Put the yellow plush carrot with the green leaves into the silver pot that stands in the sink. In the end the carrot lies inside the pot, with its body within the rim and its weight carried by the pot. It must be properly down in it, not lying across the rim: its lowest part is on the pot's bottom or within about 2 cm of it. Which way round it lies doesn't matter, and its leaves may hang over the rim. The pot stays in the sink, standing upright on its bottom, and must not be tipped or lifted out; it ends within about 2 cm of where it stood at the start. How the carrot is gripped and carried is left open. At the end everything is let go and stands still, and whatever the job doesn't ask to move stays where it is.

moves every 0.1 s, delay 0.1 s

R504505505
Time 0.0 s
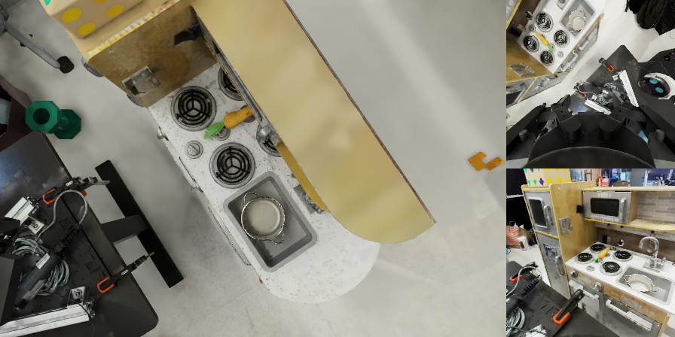C588 R401681217501600501480501402085

R509510510500499499500
R519524522500496497500
R526533530500494496500
R534544539501492495500
R536547541501491494500
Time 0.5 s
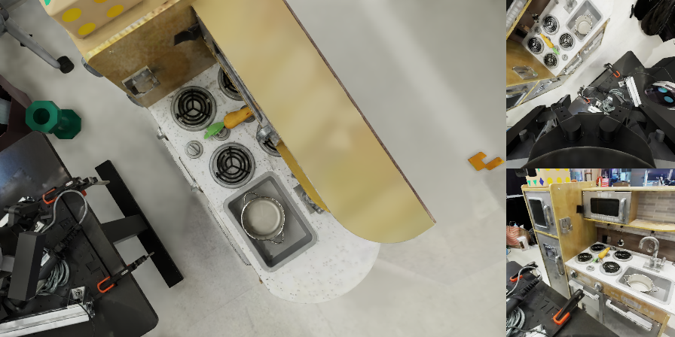C588 R409689226506600502484502401085

R538551543501490492500
R537551543500489492500
R537551543500489492500
R537551543500488492500
R537552542501488491500
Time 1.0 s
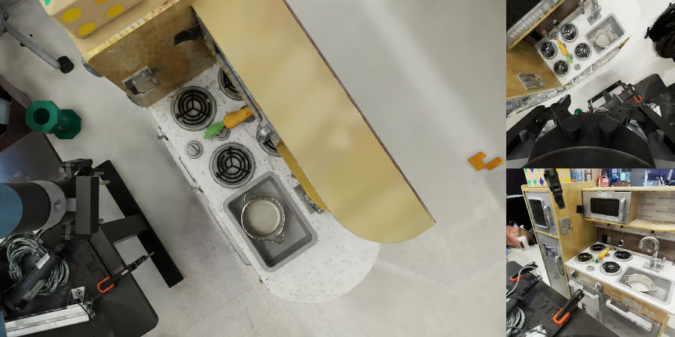C588 R427710245518598505501505400085

R537553541501487491500
R536553540501488491500
R536554541500487491500
R536553540500488491500
R537554540500488491500
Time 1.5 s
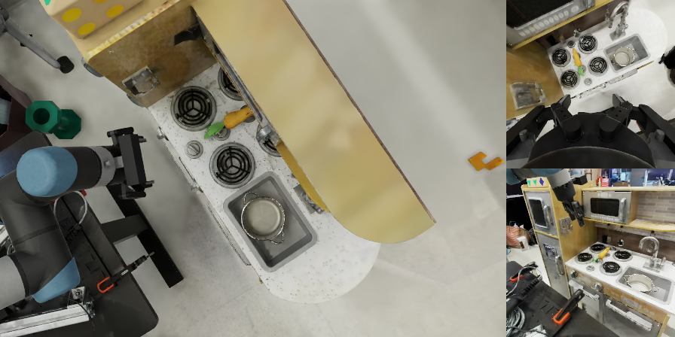C588 R445732264532594511521505402085

R537554538501489492500
R537556538500489492500
R536557536500489493500
R536557535500490493500
R535558532501492494500
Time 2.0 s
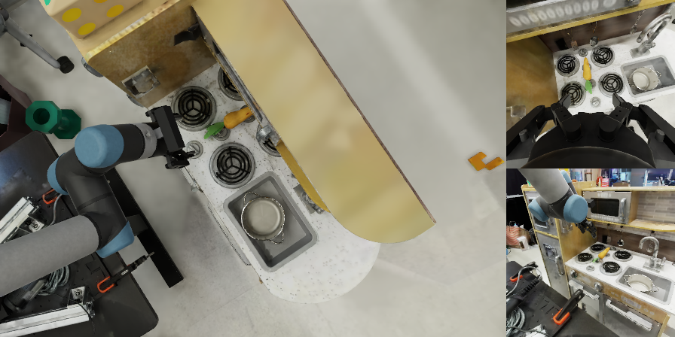C588 R462756281542589518537502407085

R534559531500494495500
R528553524500496498500
R523547519
R515534511
R510526507
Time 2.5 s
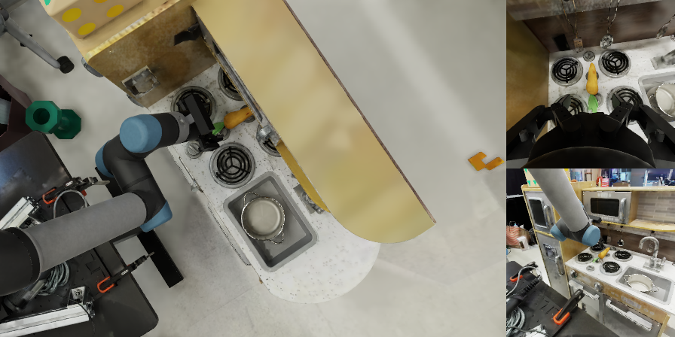C588 R476778292545586522544500410085

R503513503
R500507501
R498503500
R498503500
R498503500
R498503500
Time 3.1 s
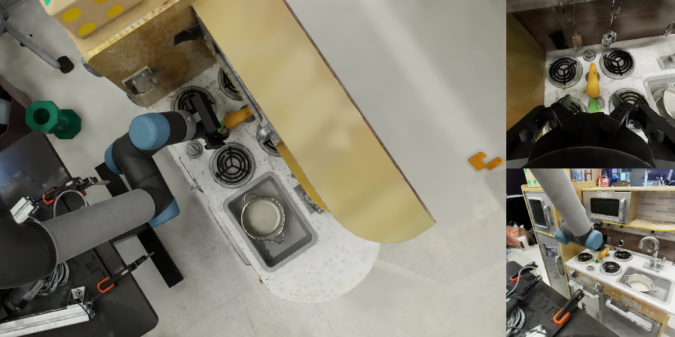C588 R479782293545586522544500410085

R498502500
R499502500
hold
hold
hold
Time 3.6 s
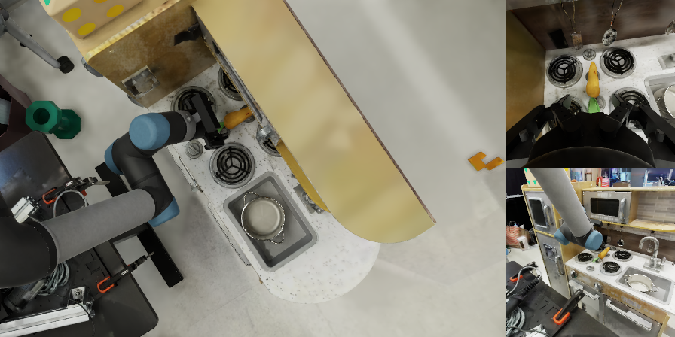C588 R478783293545587522544500410085

hold
R504505502500501500483
R509510503500501500483
R517520506500501500485
R521526508
R521530508
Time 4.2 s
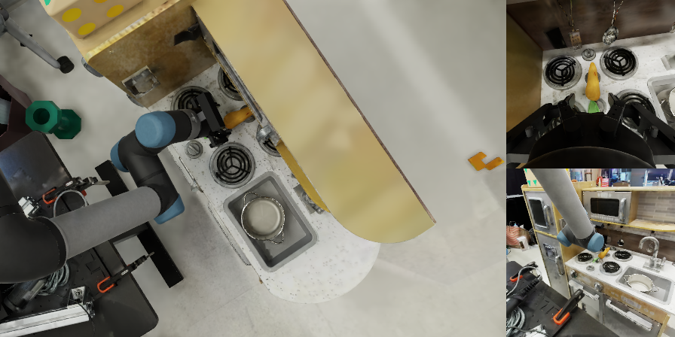C588 R482787295545587522544500410068

R518528506
R514523504
R513519503
R509514502
R507510501
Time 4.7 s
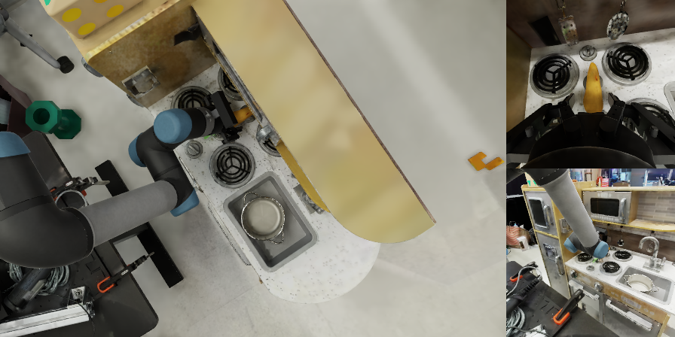C588 R488798298545587522544500410068

R504505499500501500460
R503502499500501500460
R502500498500501500460
R502500499500500500460
R502500499500500500466
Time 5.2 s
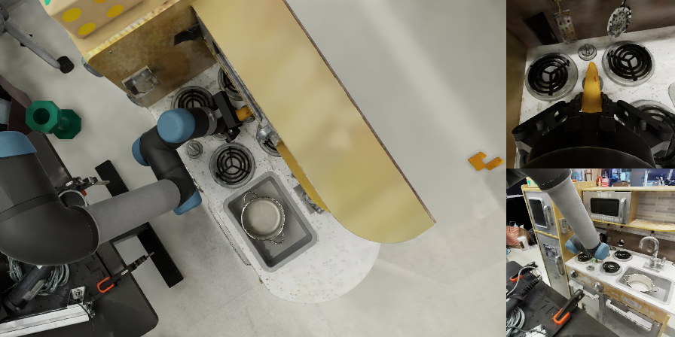C588 R489800298545587522543500410033

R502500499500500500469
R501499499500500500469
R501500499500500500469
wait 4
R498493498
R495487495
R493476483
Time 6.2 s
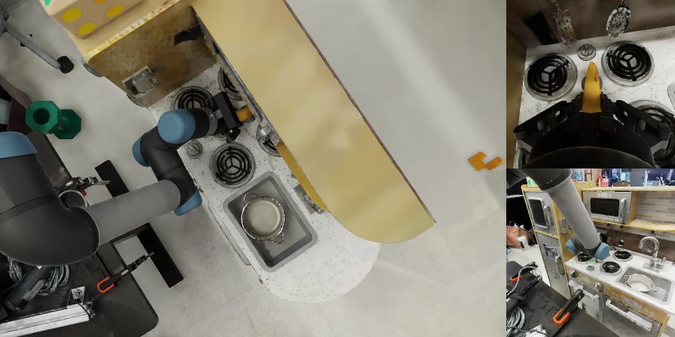C588 R489800298545587521543500410031

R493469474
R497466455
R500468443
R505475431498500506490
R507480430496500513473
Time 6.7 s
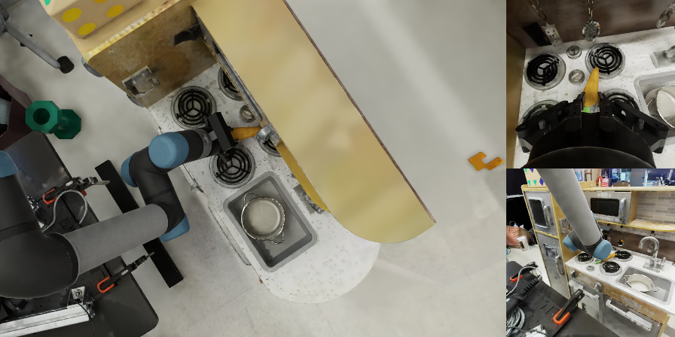C588 R487789280543588521543500410023

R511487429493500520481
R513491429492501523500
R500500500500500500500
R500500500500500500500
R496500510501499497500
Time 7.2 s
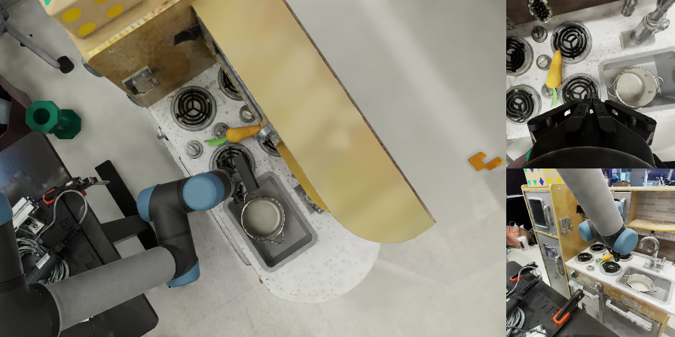C588 R489786258525596514542503409001

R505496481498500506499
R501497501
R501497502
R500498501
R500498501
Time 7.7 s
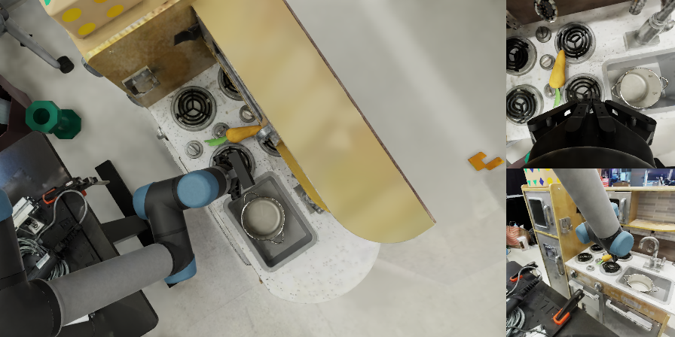C588 R489787257523596514542503410001

R498496507499501498540
R496493514499502497540
R491488530498505491540
R488485540497508487540
R485483552496511482540
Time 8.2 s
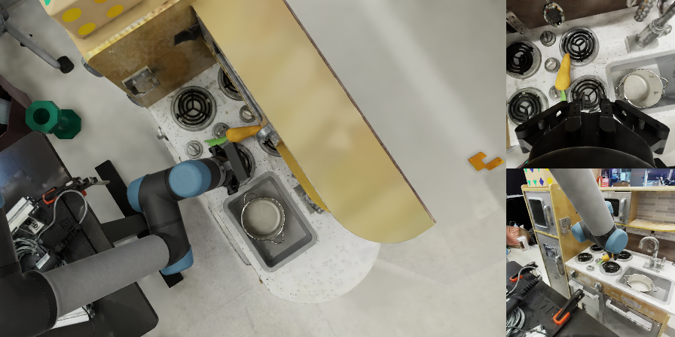C588 R487784263530595511539499408035

R485484554496512482540
R488492548497509485531
R492498540497506490519
R499507525498502496506
R502510515
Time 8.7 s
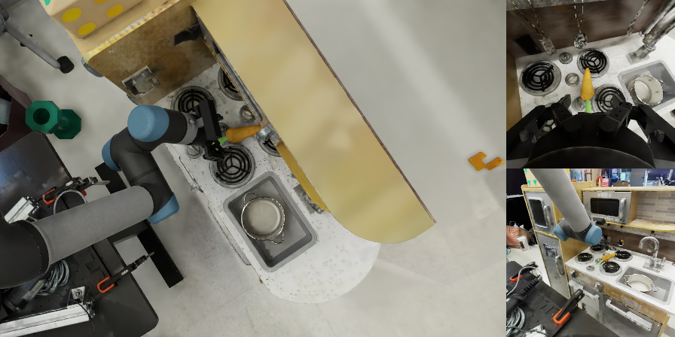C588 R483779284551586501524487404084

R502510505
R500506502
R499503501
R499503501
R499502501
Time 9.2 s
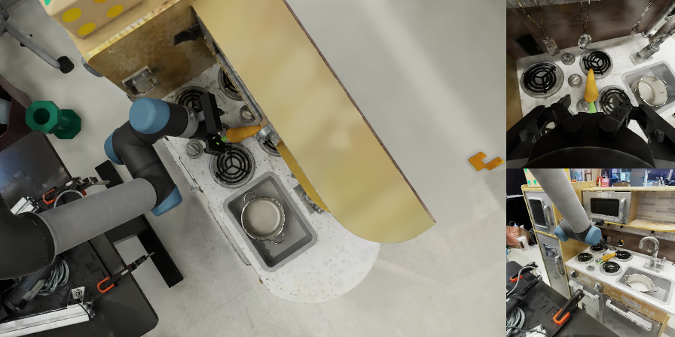C588 R483781286552586501524486404085

hold
hold
hold
R503507500500501500483
R506513500500501500483
R512525500501501500485
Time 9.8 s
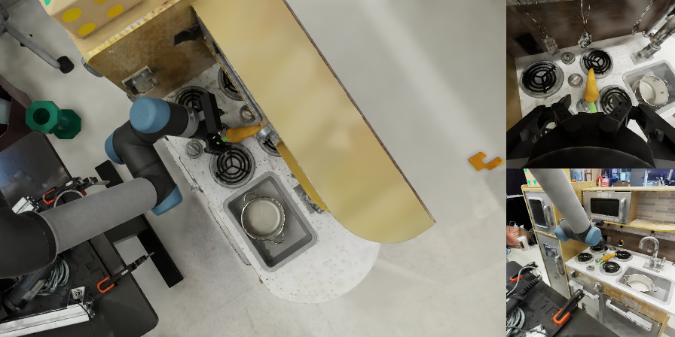C588 R484783286552586500524486404076

R515531500
R518533499
R517528499
R515522498
R513519499
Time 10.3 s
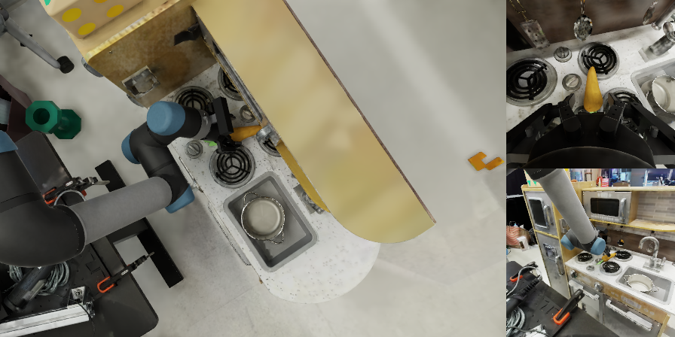C588 R490795287551586501523487404068

R510513498
R508510499
R504504498500501500460
R503502499500501500460
R502499498500501500460
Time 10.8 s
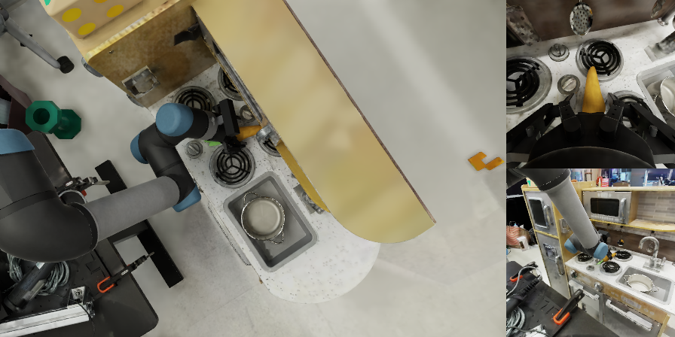C588 R493801287551586500523487404058

R502498499500500500460
R501499499500500500466
R501499499500500500468
R501499499500500500468
R501499499500500500468
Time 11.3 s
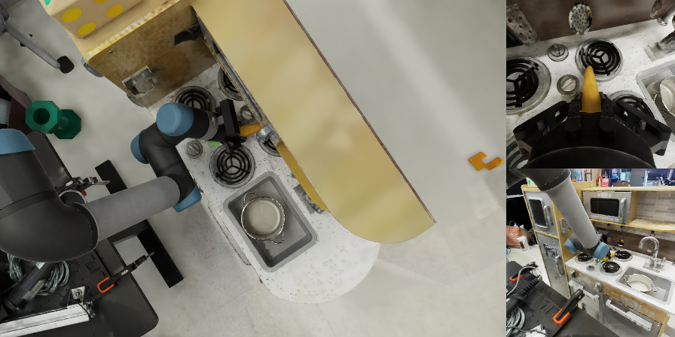C588 R493801287551586500523487403032

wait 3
R498492498
R495485496
R492474485
R491467475
R494465455500500501490
R499467443500499502490
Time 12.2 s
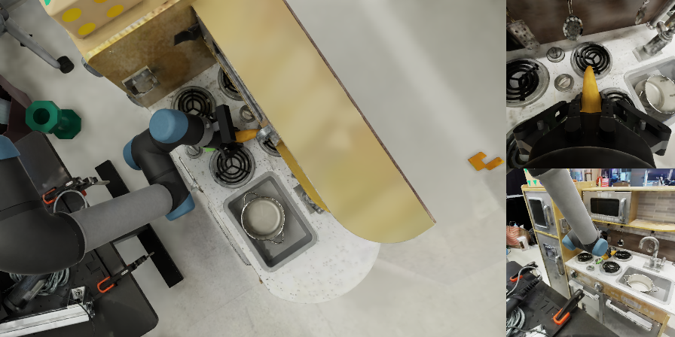C588 R490792280551586500522487403032

R505476430498497512490
R508482427497495520490
R513491426496494529490
R516496426496493531490
R522503432496493530490
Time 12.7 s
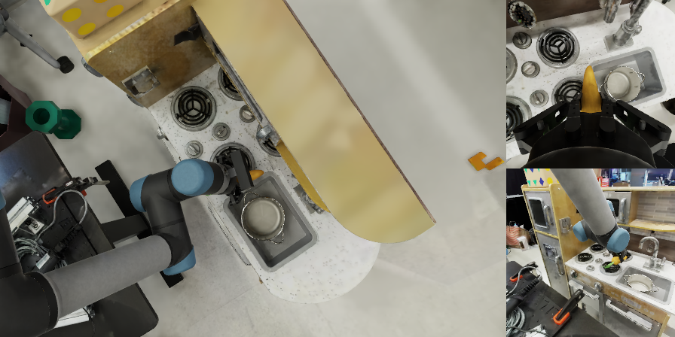C588 R493784249526597498531490406032

R524507436496494527490
R525513452497496520490
R523516462498497515490
R518517479499498508490
R514515486499499504490
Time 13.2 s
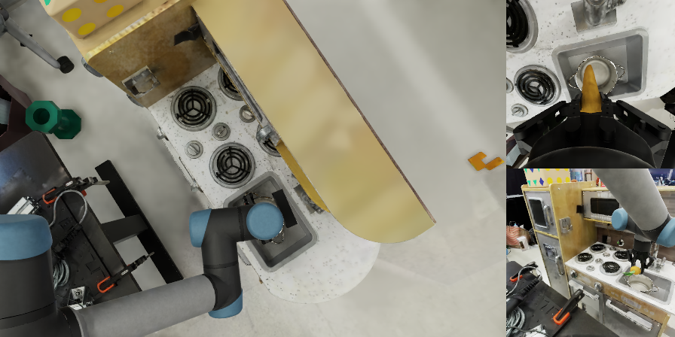C588 R503788225492599494540498409032

R507510495
R502506498
R499503500
R499503500
R499503500
R499503500
R499502500
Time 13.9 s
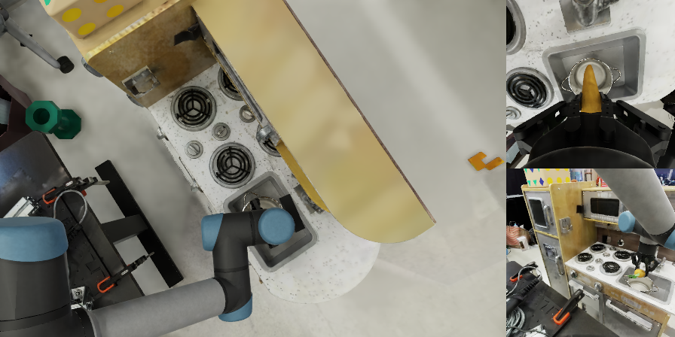C588 R506790223490599494541498409032

hold
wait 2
R500511500
R500521499
R499534499499500501490
R500539499
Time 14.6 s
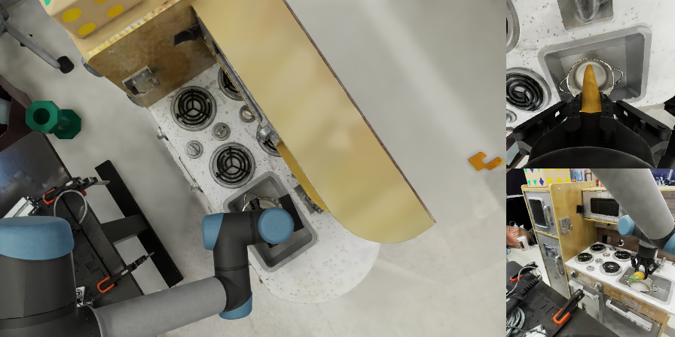C588 R505796223489599493541498409032

R500537500
R501532500
R500521500
R501516501
R501507501
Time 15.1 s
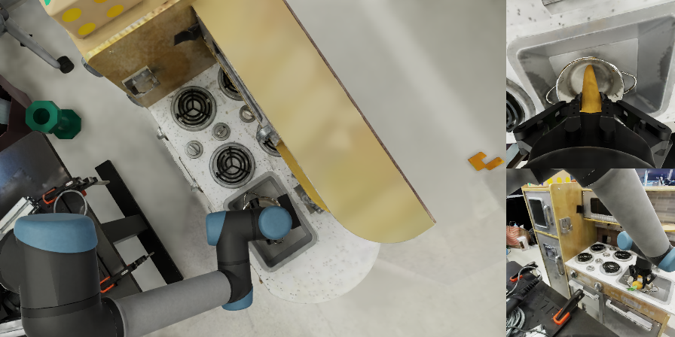C588 R505810222488599493541498409032

R501503501
hold
hold
R500500501500500500518
R500499501500500500518
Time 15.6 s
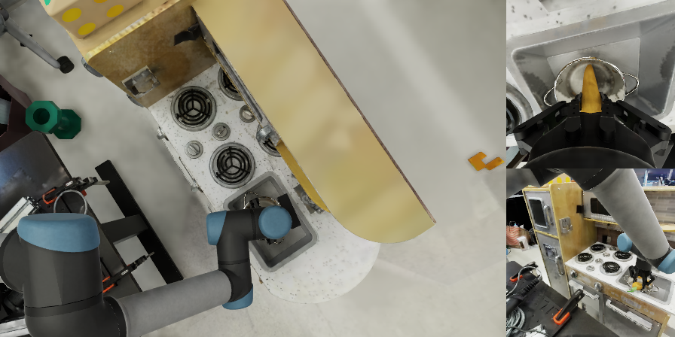C588 R505811222489599493541498409032

R500499500500500500518
R500499500500500500511
R500493500
R500487500
R499472500
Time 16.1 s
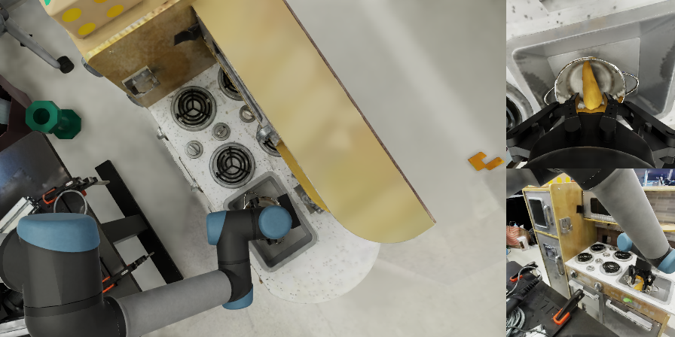C588 R505810222488599493541498409050

R499462499
R496447497
R494440494
R490442491500500499535
R489450489500500499535
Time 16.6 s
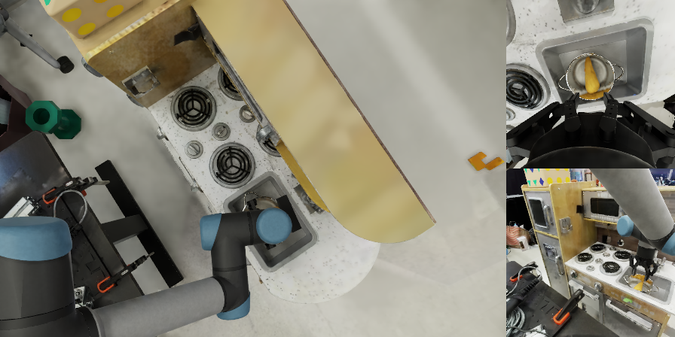C588 R503792221488599493541498409051

R489466490500500500533
R491475492500500500520
R495488495500500500507
R499493496
R502497497
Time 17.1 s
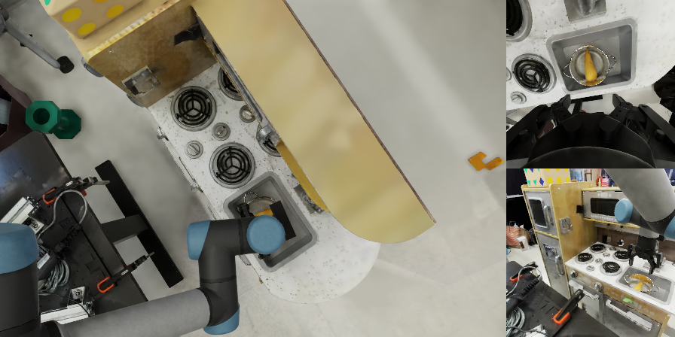C588 R499780219488599492541498409085

R501497498
R501497498
R501497498
R501498499
R501498499
hold
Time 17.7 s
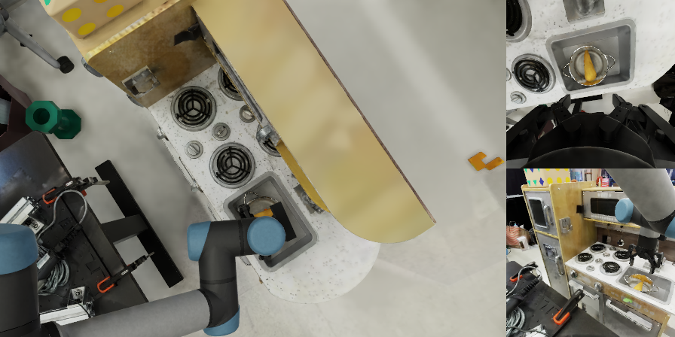C588 R499780218488599493541498409084

hold
hold
hold
hold
hold
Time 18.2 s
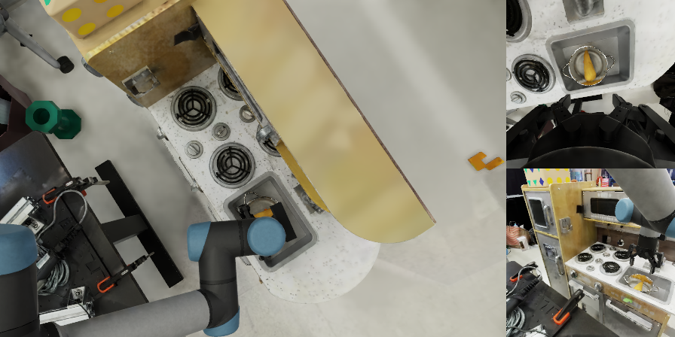C588 R499780218488599493541498409084

hold
hold
hold
hold
hold
